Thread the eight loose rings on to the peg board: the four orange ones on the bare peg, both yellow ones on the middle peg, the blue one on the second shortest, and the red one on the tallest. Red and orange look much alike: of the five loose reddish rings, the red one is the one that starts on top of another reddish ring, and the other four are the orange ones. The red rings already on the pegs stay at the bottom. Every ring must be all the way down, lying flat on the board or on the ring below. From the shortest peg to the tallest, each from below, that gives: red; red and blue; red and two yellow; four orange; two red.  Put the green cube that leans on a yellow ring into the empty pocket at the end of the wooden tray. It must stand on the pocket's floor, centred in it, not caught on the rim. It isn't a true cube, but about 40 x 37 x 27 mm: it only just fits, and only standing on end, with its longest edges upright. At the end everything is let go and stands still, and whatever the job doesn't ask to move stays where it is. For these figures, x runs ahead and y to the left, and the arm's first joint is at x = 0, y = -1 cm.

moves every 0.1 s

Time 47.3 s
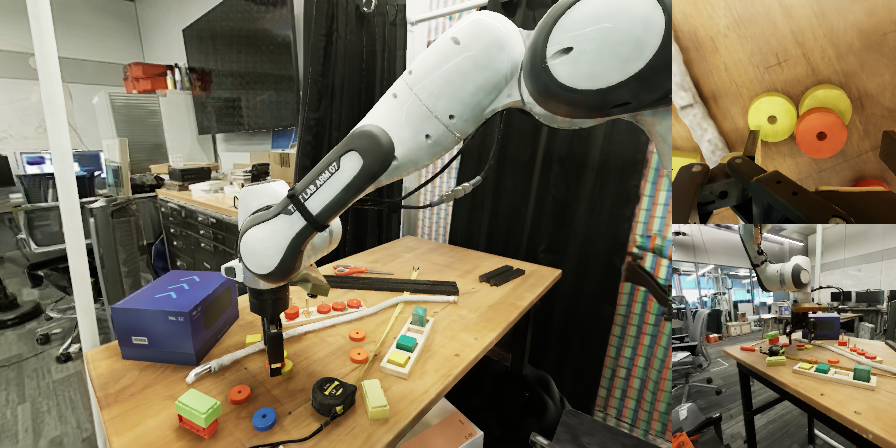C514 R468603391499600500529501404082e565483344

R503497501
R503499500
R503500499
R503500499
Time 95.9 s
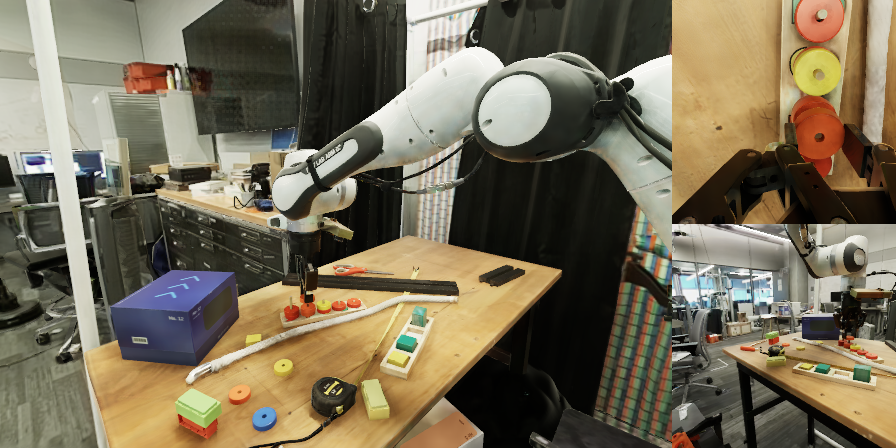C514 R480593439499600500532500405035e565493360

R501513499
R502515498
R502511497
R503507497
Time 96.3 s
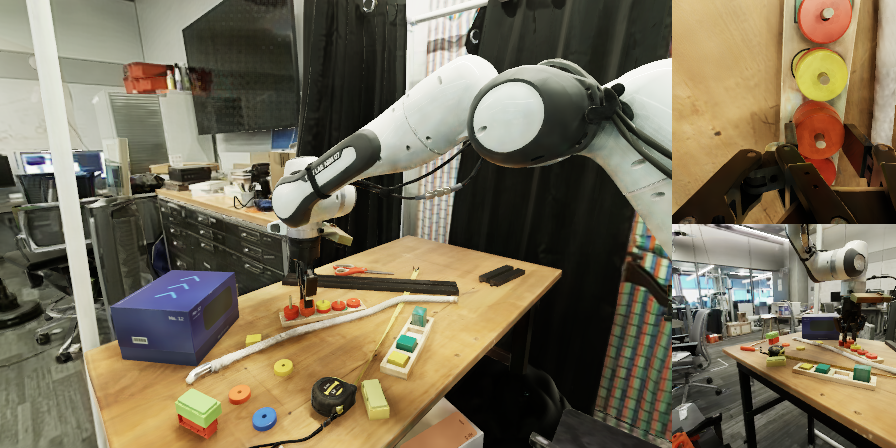C514 R480596439499600500532500405035e564494361

R503502496
R503501496
R503501496
R503501496
R503501496
R503501496
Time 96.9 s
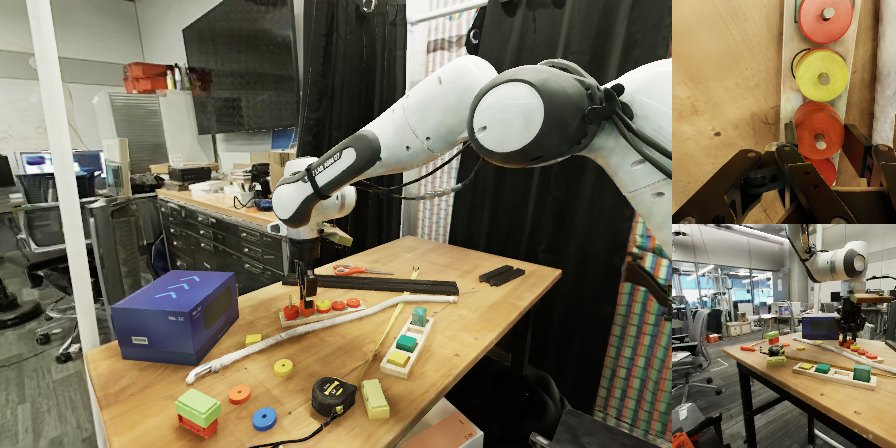C514 R480597439499600500532500405035e564494361

R503501496
R503501496
R503501496
R503501497
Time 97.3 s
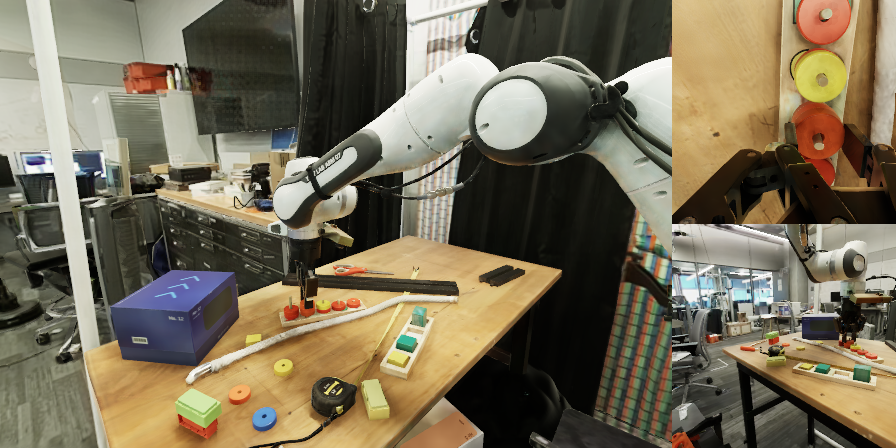C514 R480597439498600500532501405035e564494360

R502501497
R502501498
R501501498
hold
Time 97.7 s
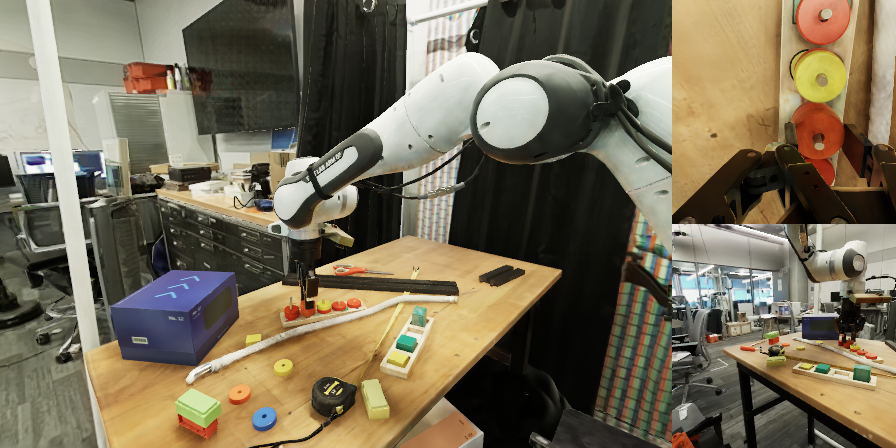C514 R480597438498600500532501405035e565493360

hold
hold
R500500500500500499540
R500499500500500499540
R500498500500500499540
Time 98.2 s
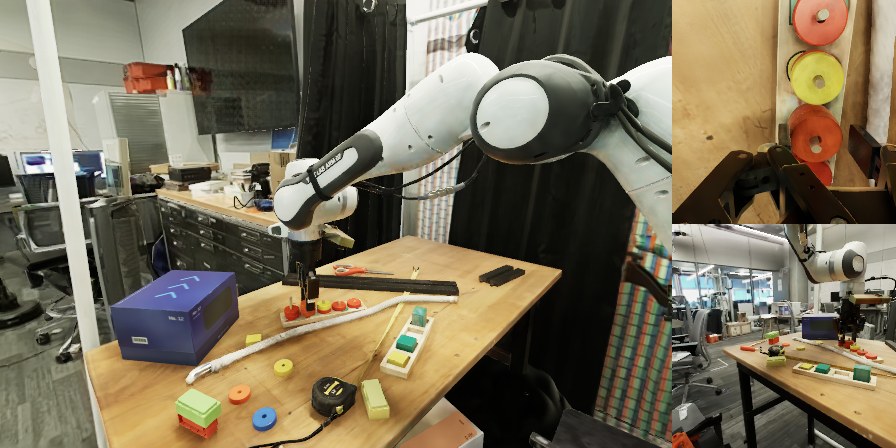C514 R481598437499600500532500405049e565493360

R498493502500501500538
R497481504501501500529
R496471504501501500521
R494463489501497500511
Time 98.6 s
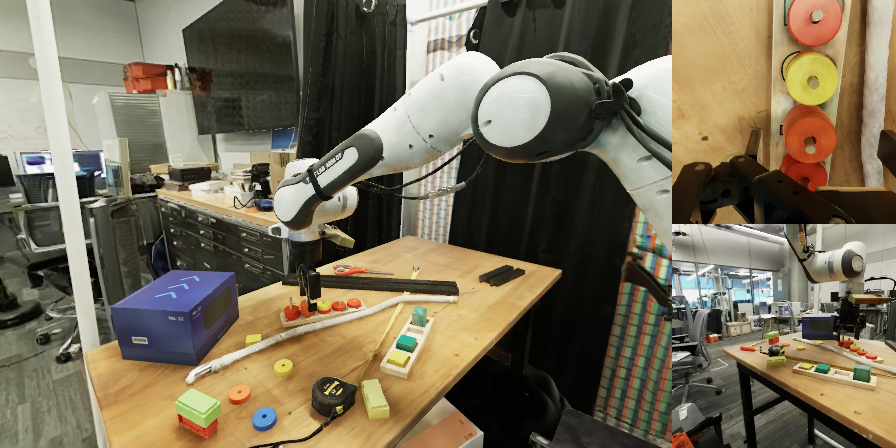C514 R481597437500600500532500405080e565493360

R492458474501493500500
R489465451501488500500
R489474432500485500500
R490482421500483500500
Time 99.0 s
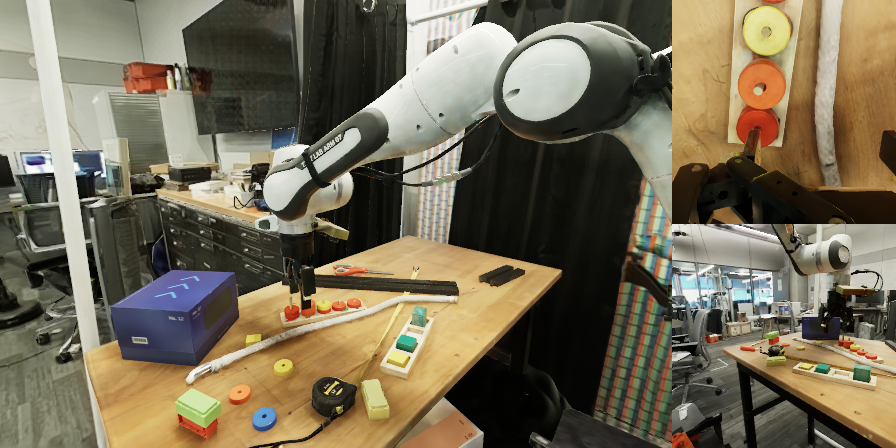C514 R478590422501600499543499410083e567486352

R491487418501482501500
R491488420502482502500
R491489422502483503500
R491493424502483503500
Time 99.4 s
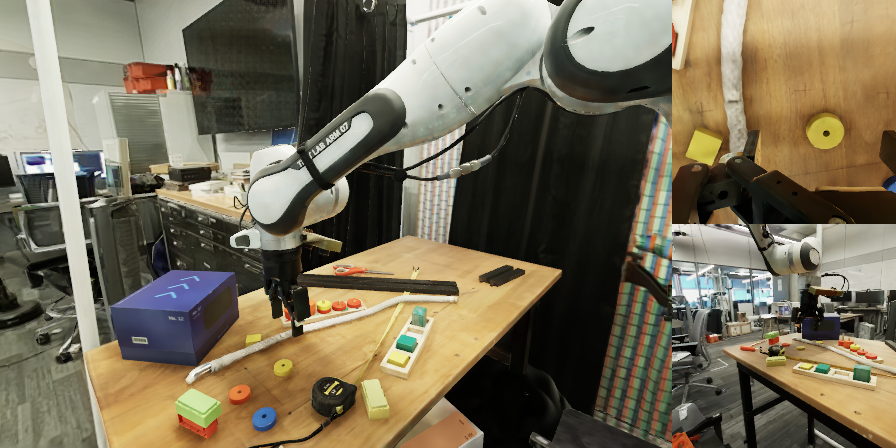C514 R475590395502600498559497420083e570479343

R490497426502483503500
R489511431502482503500
R488523436502482504500
R488528450502483504500
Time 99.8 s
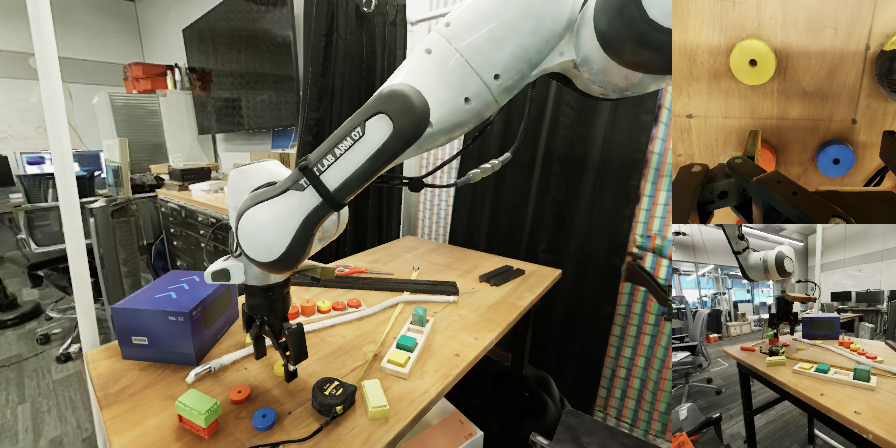C514 R473596371502600499573497432083e572476336

R488529463502483504500
R488521477501485503500
R485515486501487503500
R483508494501492504500
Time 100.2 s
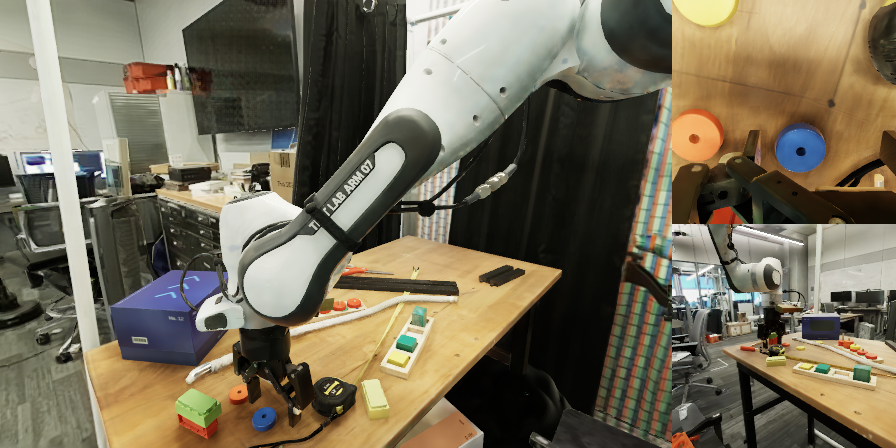C514 R474605361503600500583498444083e570476334

R482504498501496504500
R483499501500499504500
R483496503500500504500
R483494505500500504500
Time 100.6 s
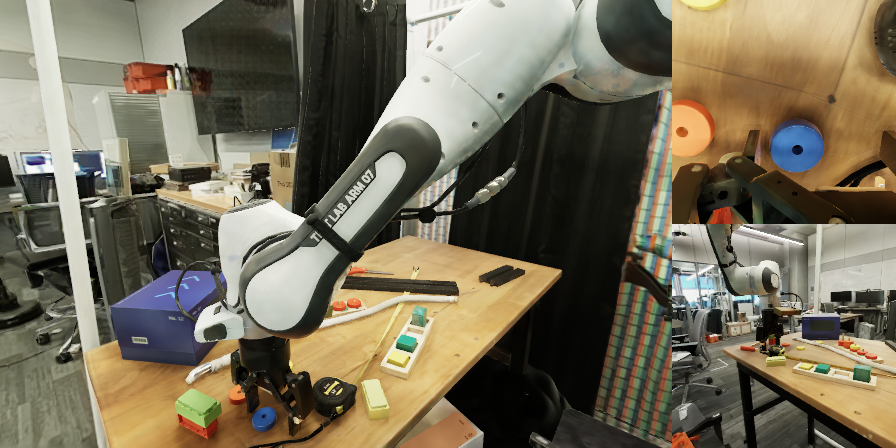C514 R474607360502600500584498446083e569477335

R483494505500500504500
R483494505500500504500
R483494505500500503500
R485495505
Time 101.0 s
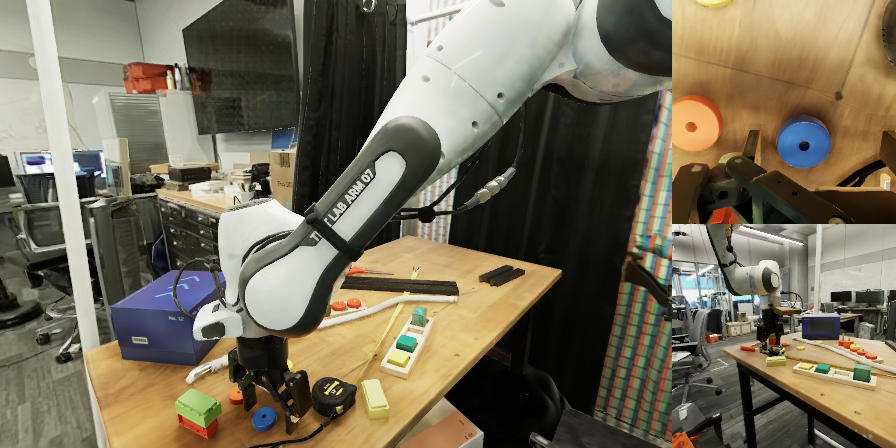C514 R473606360501600500585500447083e569477335

R488496504
R492498503
R496500502
hold
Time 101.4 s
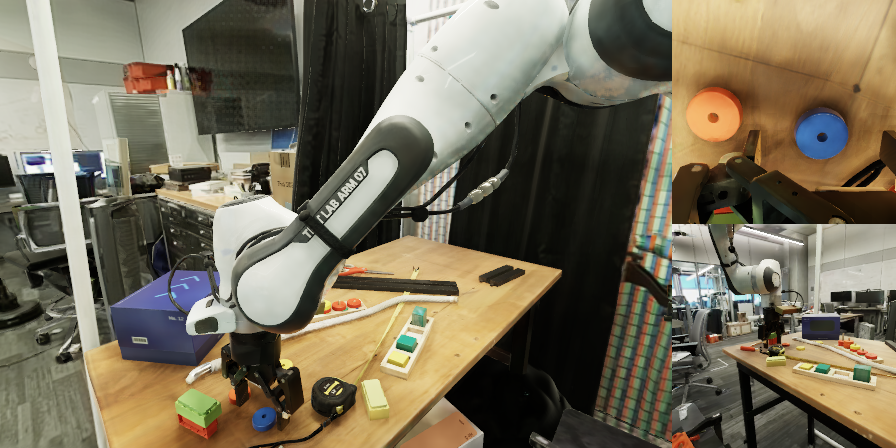C514 R470605361499600500585501447083e568478335

hold
R503500500
R503499499
R503499499
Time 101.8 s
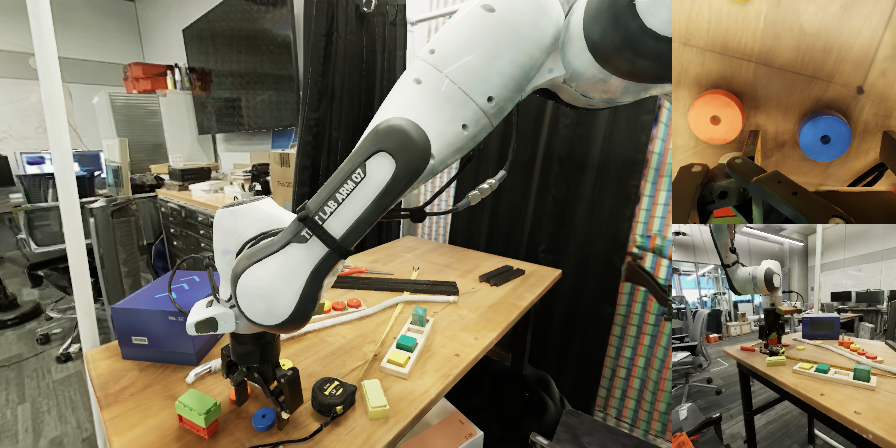C514 R469606361499600500585501447083e568478336

R503499498
R503499499
R502499499
R502498500
R501498500
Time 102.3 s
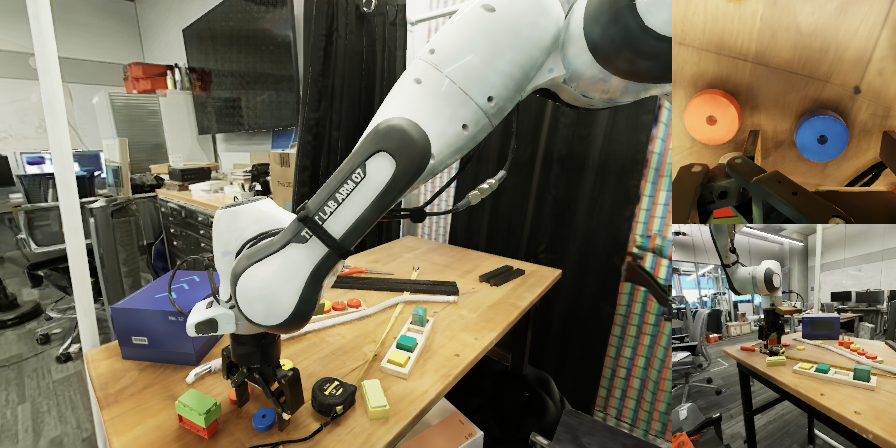C514 R470606361500600500585500447083e568478336

R501498500
R501498500
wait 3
R500498500500501501460
R500499500500501501460
R500499500500501500460
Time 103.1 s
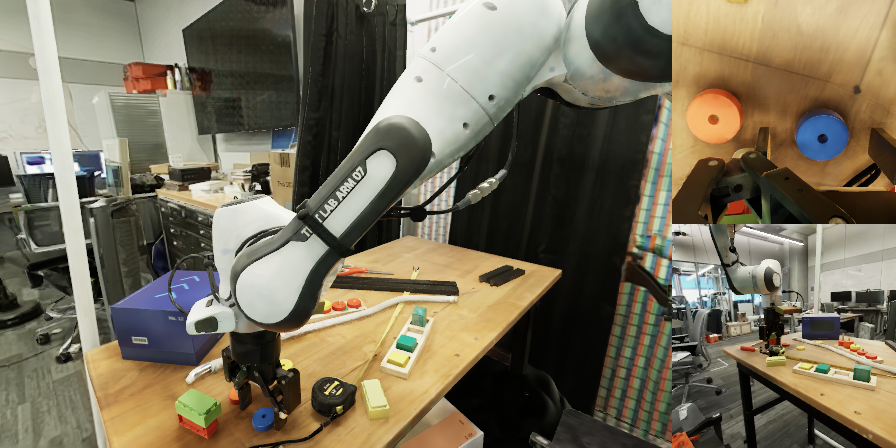C514 R470605361500600500585500447065e568478336

R500500499500500500460
R501501499500500500460
R501501499500500500460
R501501499500500500460
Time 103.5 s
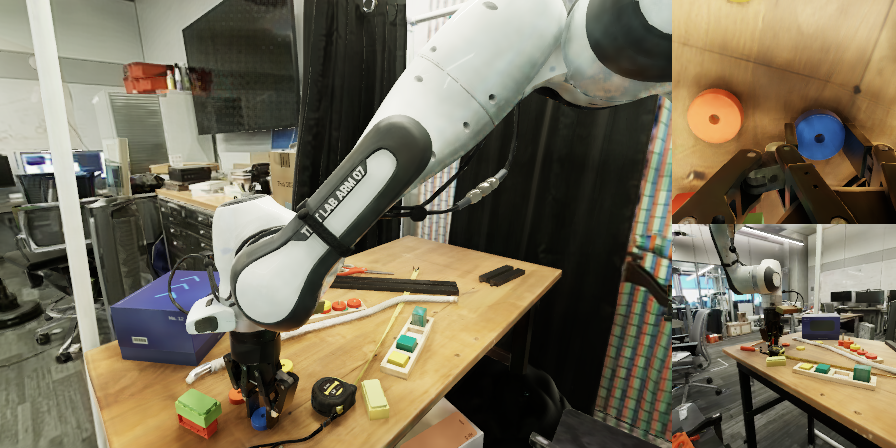C514 R470605361499600500585500447035e568478336

R501501499500500500465
R502495501500500500465
R503490503500500500465
R506477509500505500490
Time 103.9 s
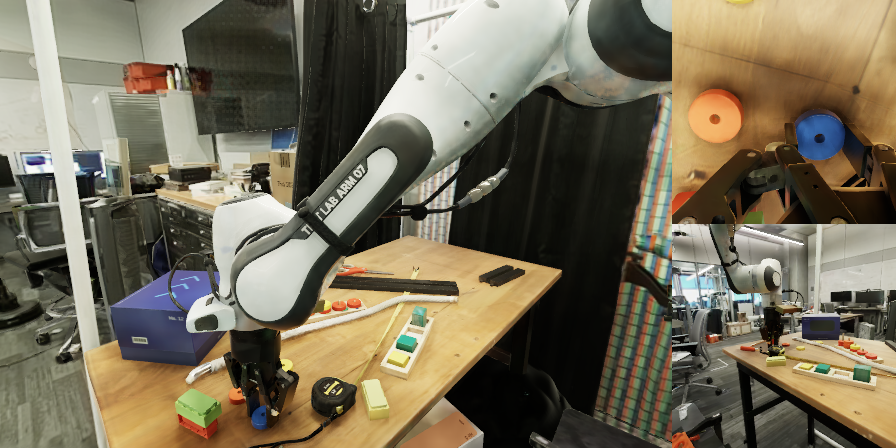C514 R470604361500600500584500446035e569477335

R508465514500509500490
R516453529500512500490
R523446543500514500490
R530457558500515500490
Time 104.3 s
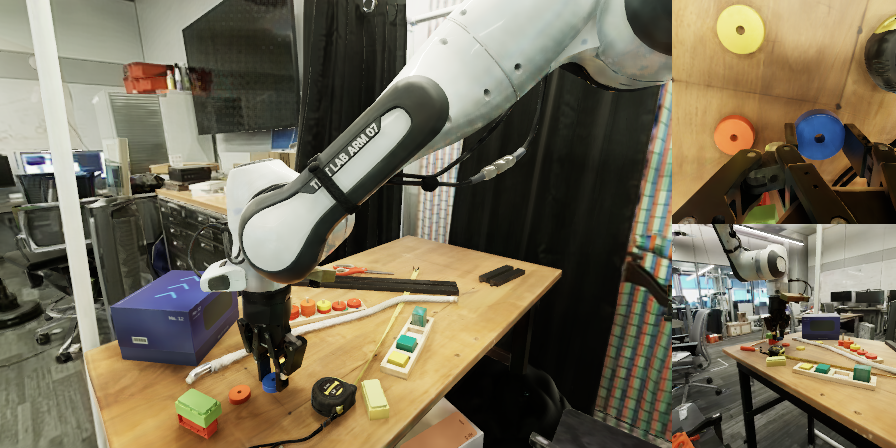C514 R475592370500600500578500438035e575474334

R535472568500515501490
R538488572500514500490
R538498573499513500490
R538502572499513500490
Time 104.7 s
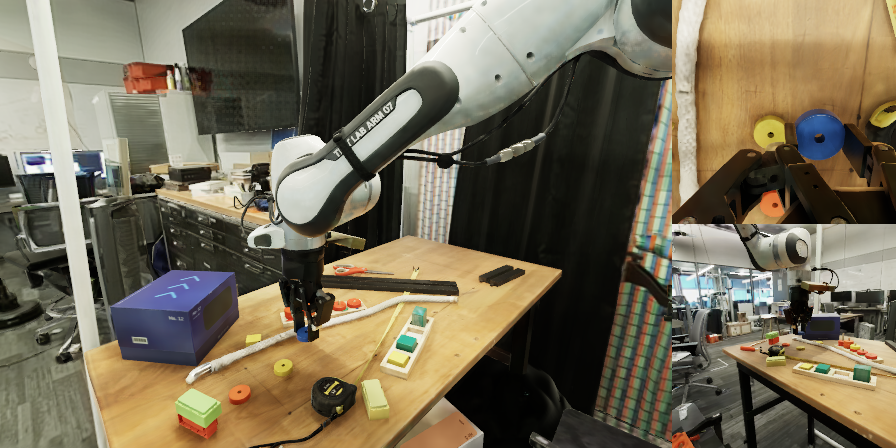C514 R485586390500600501569501427035e581472335

R536502572499512500490
R533502573499512501490
R531502574499512501490
R528505576499512500490
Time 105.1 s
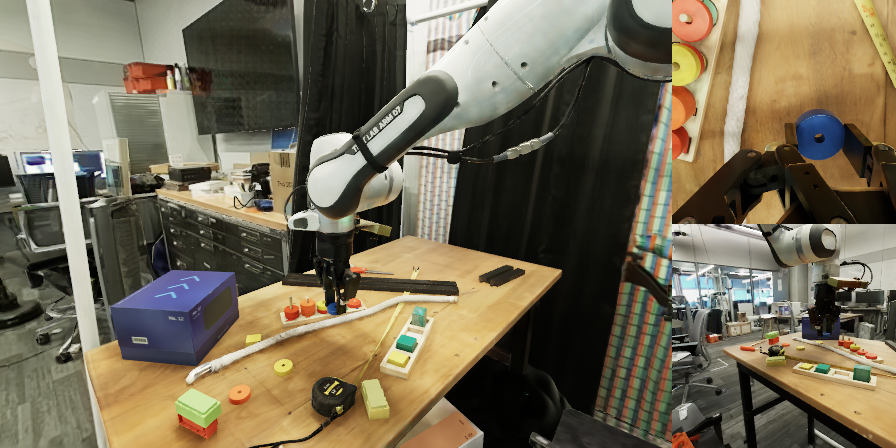C514 R500585414499600501556502417035e583473341

R525509579498512500490
R512515571498512500490
R500521563498512500490
R488524548499512500490
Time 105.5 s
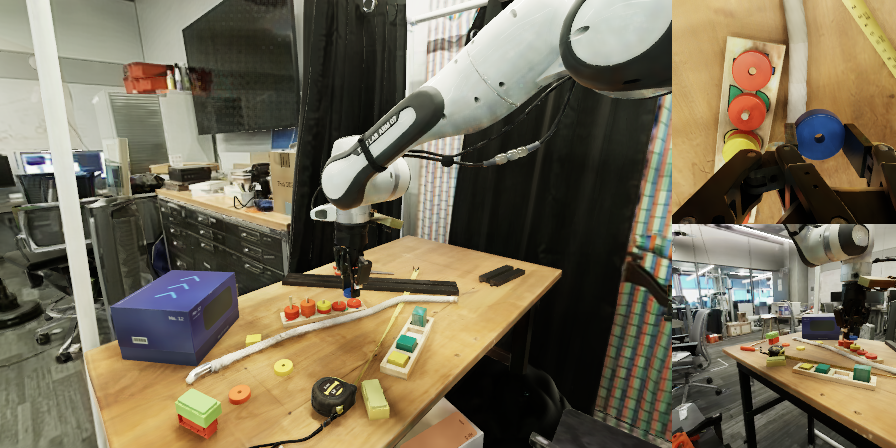C514 R507587433499600501545501410035e581477349

R481525537499513500490
R480522528499513500490
R481518523499513499490
R485514519500509499490
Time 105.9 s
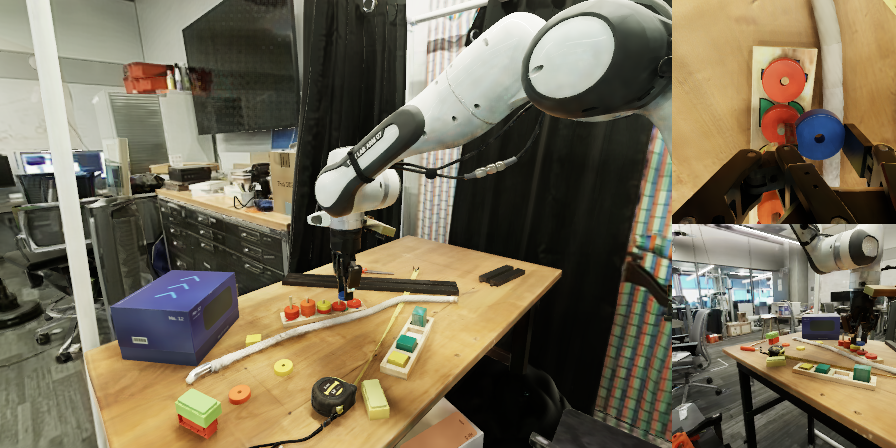C514 R504592440499600500534500406035e577482355

R487512516500506499490
R489510513500503499490
R491508511
R492507509
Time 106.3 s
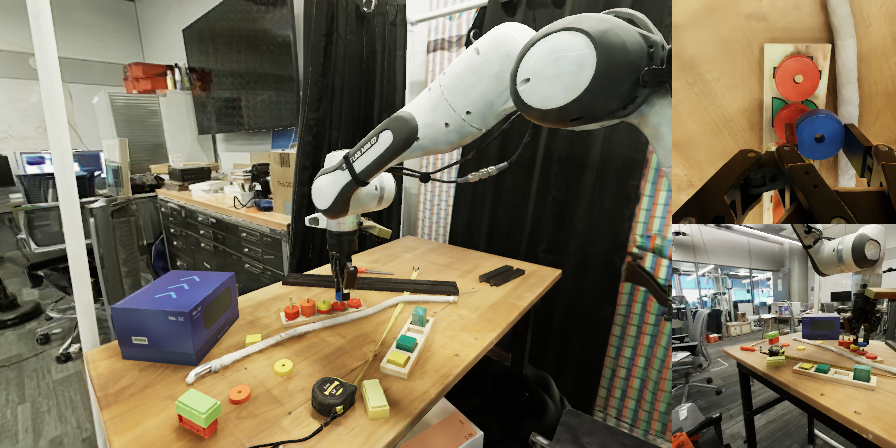C514 R502594442499600500532500405035e575484357

R493506507
R494506507
R495506506
R495506505
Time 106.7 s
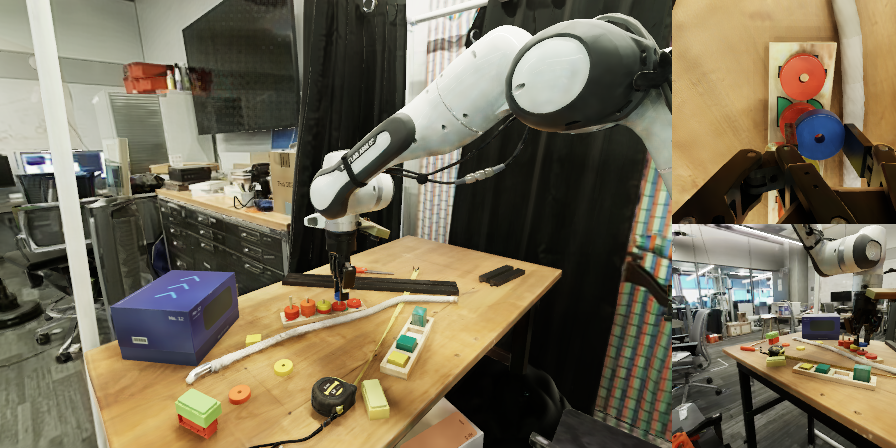C514 R501594443499600500531500405035e574485357

R496505504
R497503502
hold
hold
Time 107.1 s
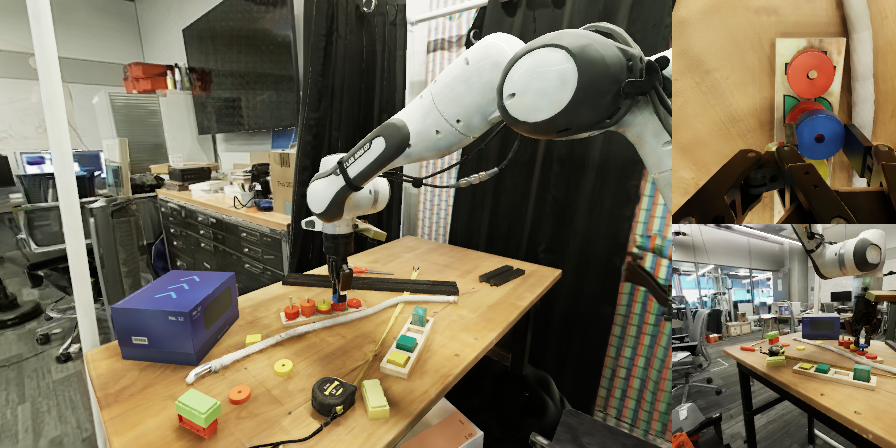C514 R500596443500600500531500405035e573486358

R502498499
R502498499
R502499499
R501499498
R501499498
R501499498
R501499498
R501499498
R501499498
R501499498
R501499498
R501499498
R501499498
R501499498
R501500498
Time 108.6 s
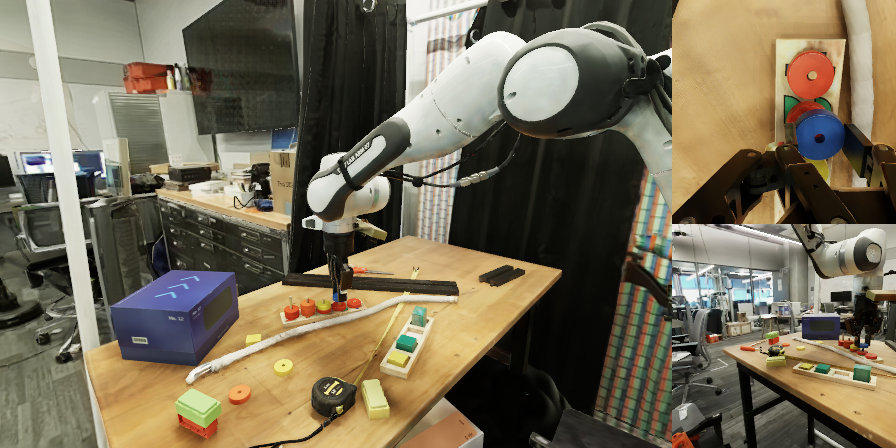C514 R501595444500600500531500405035e573486358

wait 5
R499502501
R499504502
R499505503
R498507504
R497507505
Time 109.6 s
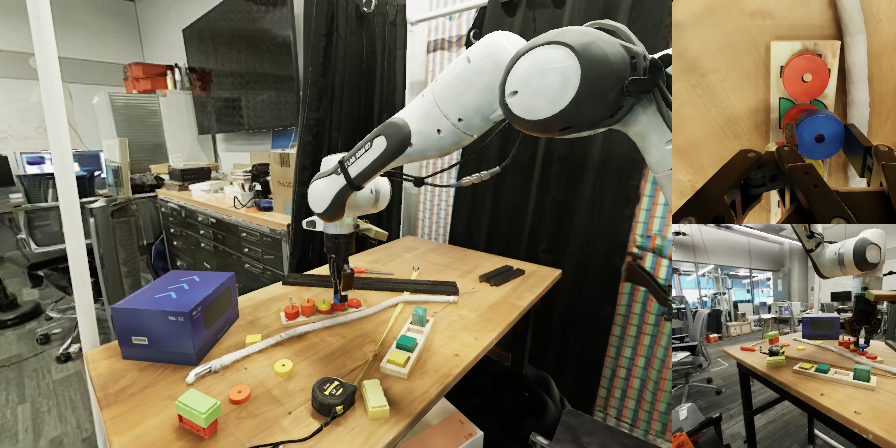C514 R501596443500600499531499405035e573486358

R496507506
R496507507
R495507508
R495507508
R494508509
R494508509
R494509508
R494508509
R494507509
R494507509
R494507509
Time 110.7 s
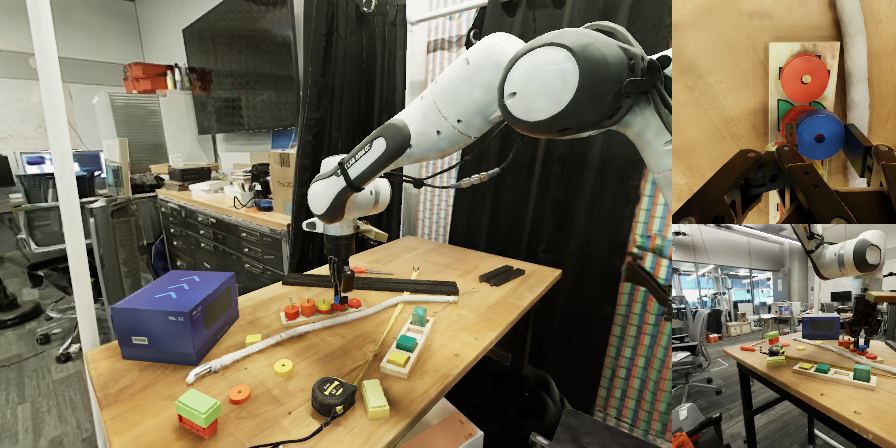C514 R501597443500600499531499405035e573486358

R494506509
R495504508
R496504506
R498504504
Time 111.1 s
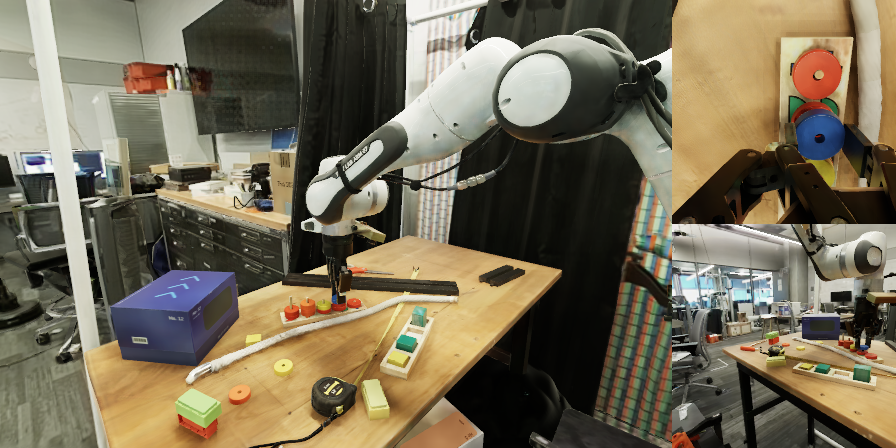C514 R500597445500600500531500405035e572487359

R500504502
R501504500
R501504500
R501504500
R501499500
R501495499
R506493494
R511491488
R510493489
R509494490
R508495492
R507496493
R506496493
R506496494
R506496494
R506496494
R506496494
R506496494
R506496494
R506496494
R505496494
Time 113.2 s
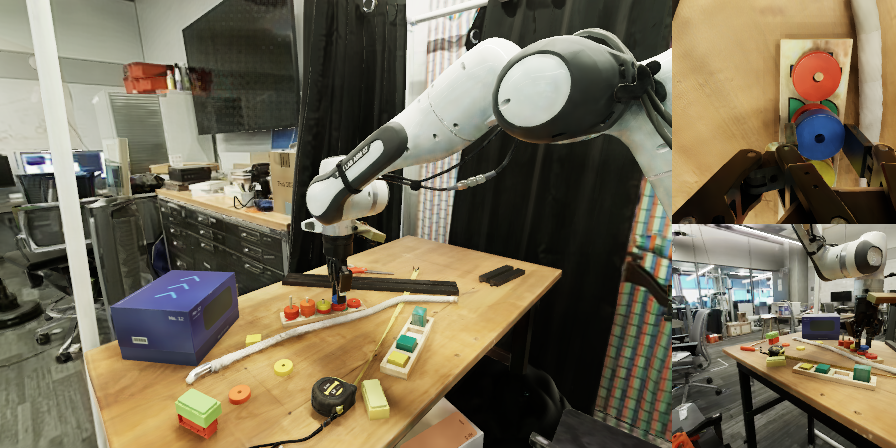C514 R500597444500600500530500405035e572487359

R503496496
R501496498
R500497500
R499498501
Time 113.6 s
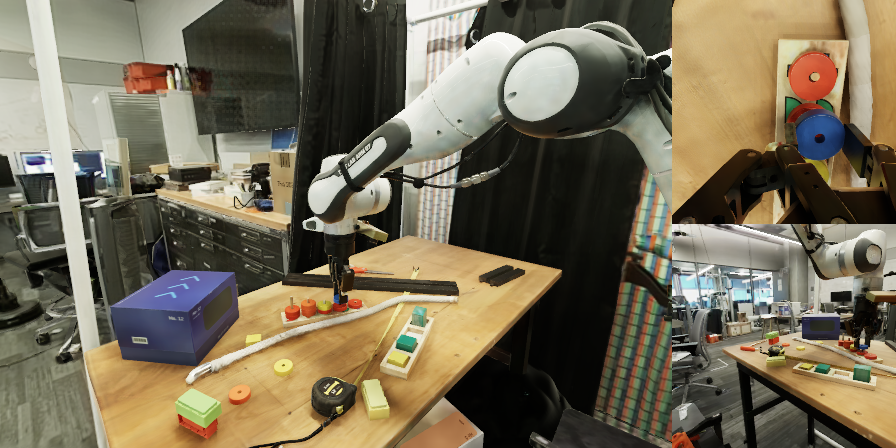C514 R501596443500600500531500405035e573486358

R498499501
R498500502
R499501502
R499501502
R499501502
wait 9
R500503501
R500505500
R500505501
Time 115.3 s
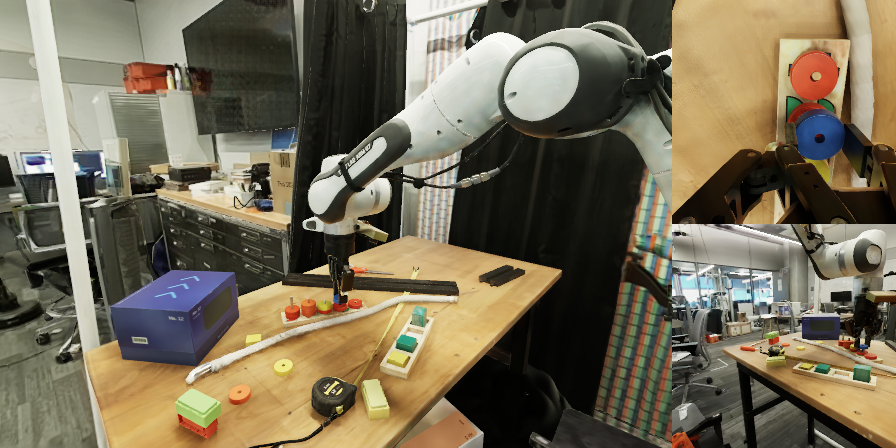C514 R501596443499600500531500405035e573486358

R499505501
R499503502
R499502502
R498502503
R498502503
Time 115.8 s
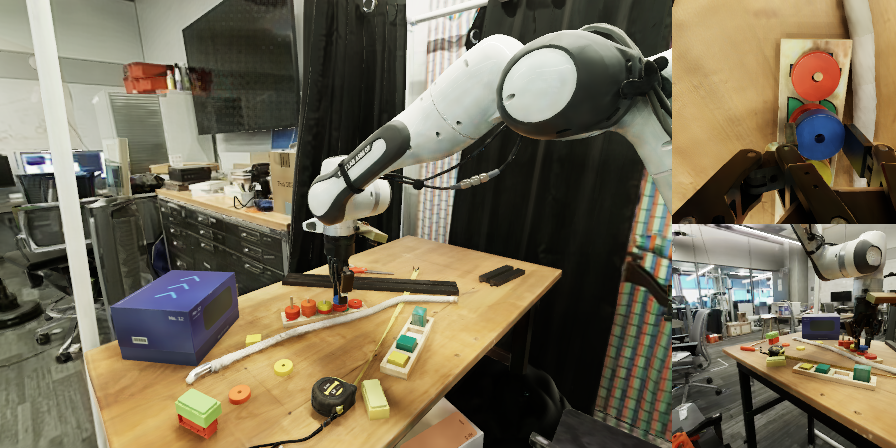C514 R501597444499600500531500405035e573487359

R498503503
R499504502
R499503502
R499502502
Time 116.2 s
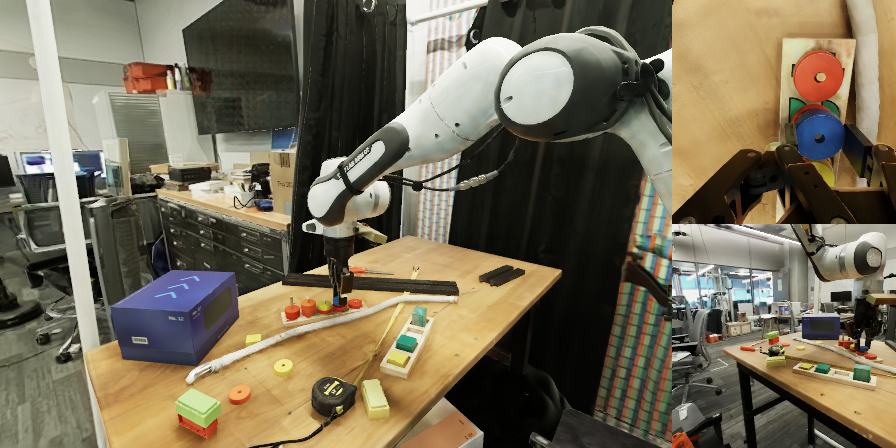C514 R501598444499600500531500405035e572487359

hold
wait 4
R499504500
R498508500
R498508500
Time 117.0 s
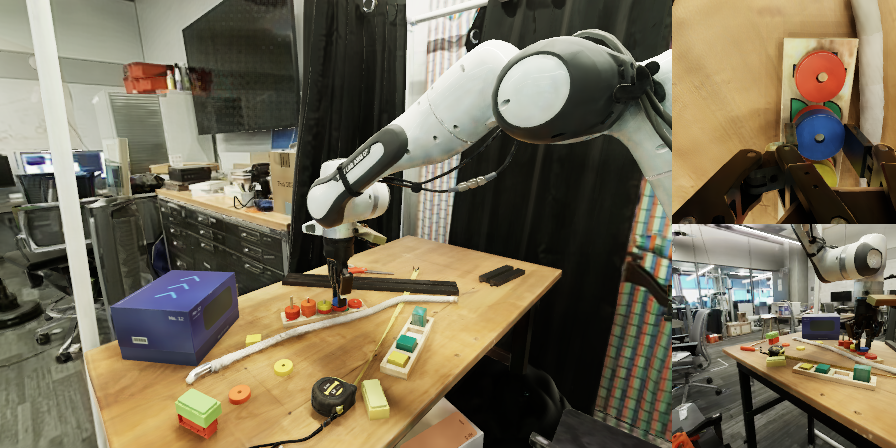C514 R500599444499600500531500405035e572488359

R498506500
R498503500
R499502500
R499502500
R499502500
R499502500
R499502500
R499502500
R499502499
R499502499
R499502499
R500501500500500500540
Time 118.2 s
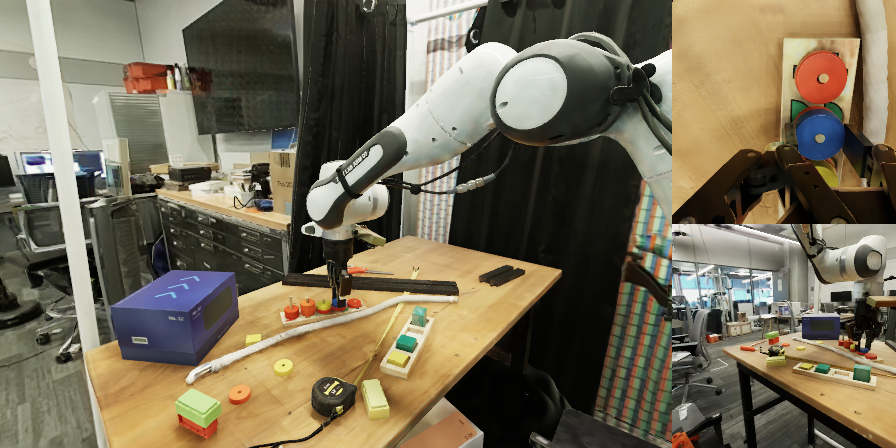C514 R500599445499600500531500405035e571488360

R500499500500500500540
R500498500500500500540
R501494500500501500539
R502483500500501500529
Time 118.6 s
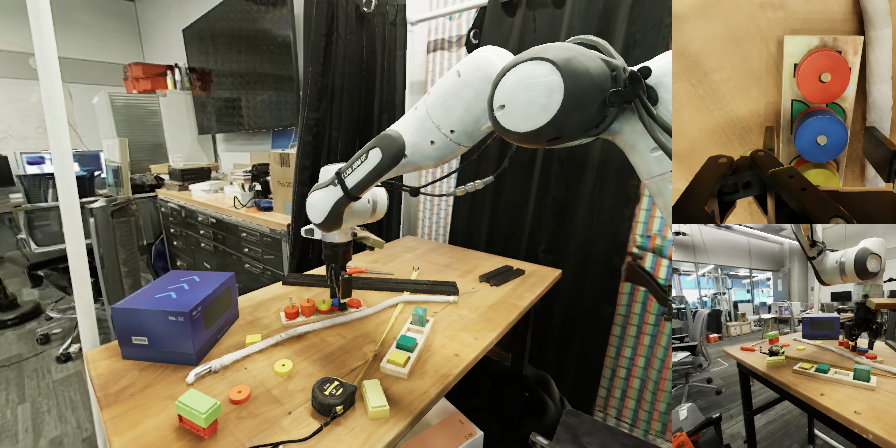C514 R499601444499600500531500405062e571489360

R502472500500501500520
R497461489500501500511
R495452476
R487456453
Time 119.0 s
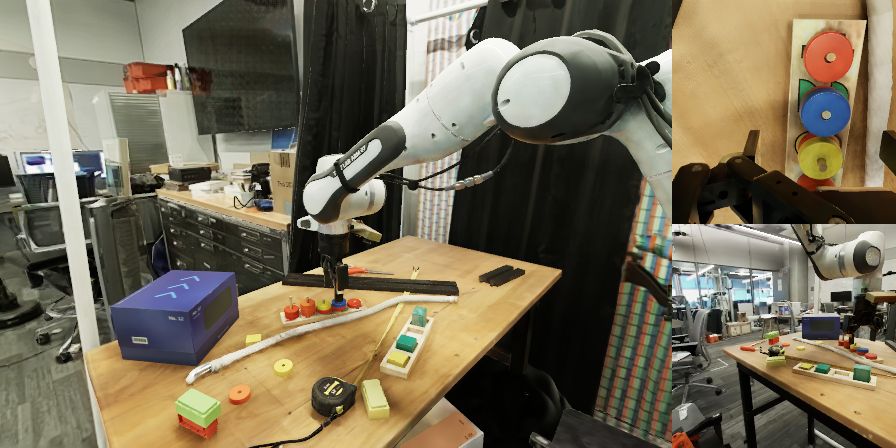C514 R495594444497600502532502405082e571487358

R481463435498502498500
R478475422498502497500
R479484416498502496500
R482494417499502496500
